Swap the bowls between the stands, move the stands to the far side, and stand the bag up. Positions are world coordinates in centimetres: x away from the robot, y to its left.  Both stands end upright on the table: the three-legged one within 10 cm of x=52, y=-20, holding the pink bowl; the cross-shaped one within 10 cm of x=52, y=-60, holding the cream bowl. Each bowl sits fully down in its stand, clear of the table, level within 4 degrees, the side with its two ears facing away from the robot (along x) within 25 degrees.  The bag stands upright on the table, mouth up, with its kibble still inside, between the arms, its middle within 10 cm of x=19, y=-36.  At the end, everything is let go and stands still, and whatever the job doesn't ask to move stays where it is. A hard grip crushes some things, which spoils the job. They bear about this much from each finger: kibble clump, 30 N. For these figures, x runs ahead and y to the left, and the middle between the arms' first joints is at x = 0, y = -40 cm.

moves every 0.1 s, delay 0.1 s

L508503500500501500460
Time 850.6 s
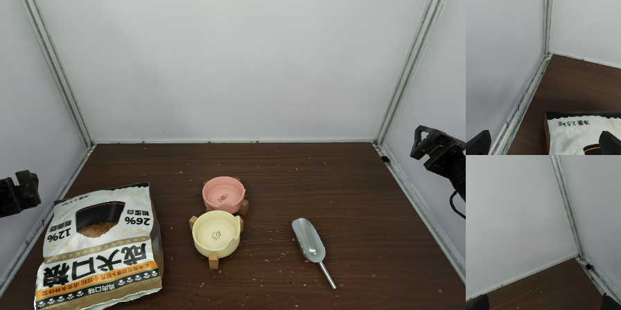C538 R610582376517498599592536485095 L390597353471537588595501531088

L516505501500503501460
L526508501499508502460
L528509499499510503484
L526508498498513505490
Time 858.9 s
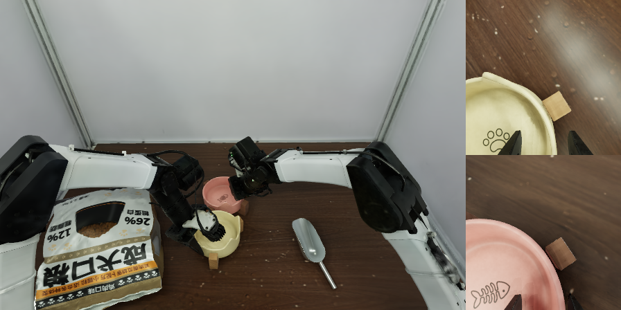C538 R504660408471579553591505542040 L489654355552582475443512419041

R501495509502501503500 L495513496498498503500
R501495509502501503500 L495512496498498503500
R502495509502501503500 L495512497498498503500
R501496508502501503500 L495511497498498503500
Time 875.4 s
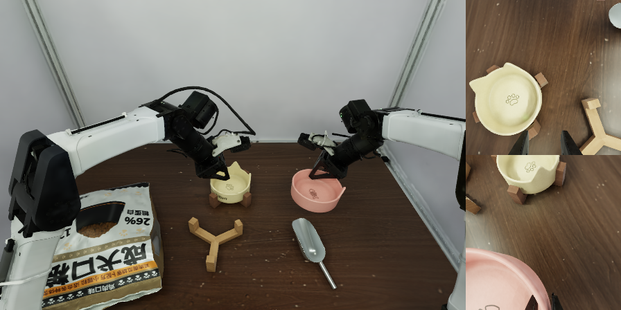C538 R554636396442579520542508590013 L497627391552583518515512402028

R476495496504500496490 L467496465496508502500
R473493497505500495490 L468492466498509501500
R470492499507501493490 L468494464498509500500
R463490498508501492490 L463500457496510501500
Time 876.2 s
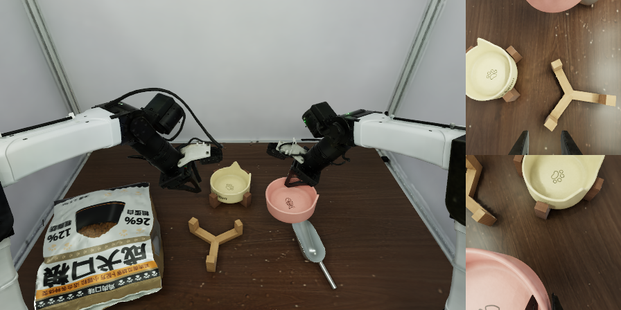C538 R535636391451585522539499592013 L482621376554583512501513401028

R453493498509501490490 L468506462494508502500
R453494496508501489490 L471503465495508501500
R457495496508503489490 L474504466495507501500
R459497498508503488490 L476507468494507502500
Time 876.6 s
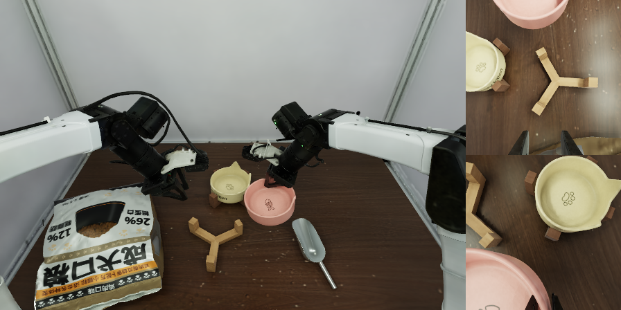C538 R520636387458587524536491593013 L475619369555583509495514401028

R460499497508503488490 L478509470494506502500
R461500497508503488490 L479509472494506502500
R462506495508503488490 L480510472493505502500
R465510494509503488490 L481509472493504502500
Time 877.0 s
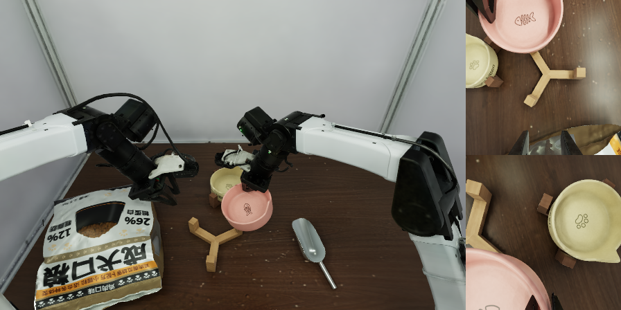C538 R506638385466590528534484593013 L470619364555584507491514401028

R475509497508503490490 L483509475493503502500
R483511498507503493490 L485510476493503502500
R489510501506503495490 L486510478493502501500
R491508504507503497490 L486511479493502501500
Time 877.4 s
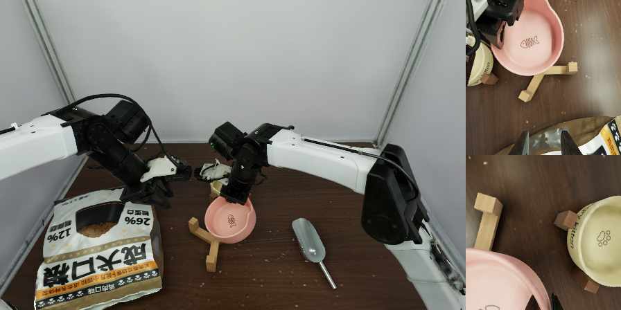C538 R498645381473592529532480593013 L468618362555584506488515402028

R490505505507502498490 L487511481493501501500
R487504503507501499490 L489510482493501501500
R485502503507501500490 L490511482493501502500
R485500504508501501490 L491511482492501502500
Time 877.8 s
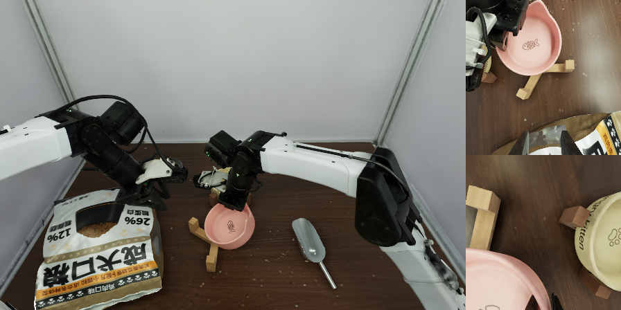C538 R498650380477593529532480592013 L467618360555583506488515402028

R486498505508501502490 L490511483492501502500
R486497506508501502490 L490511483493501502500
R487498506507501502490 L491511483493501501500
R489502505507501501490 L491510483493501501500
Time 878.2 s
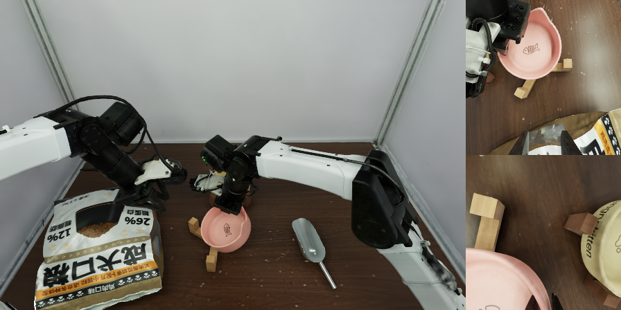C538 R495651380476592530533479592013 L466618360555584505488514402028

R490501505506500500490 L491511484493500501500
R491499505506500500490 L491511485493500501500
R493497505506500500490 L492511485493500502500
R493494506507500501490 L492511486493500501500
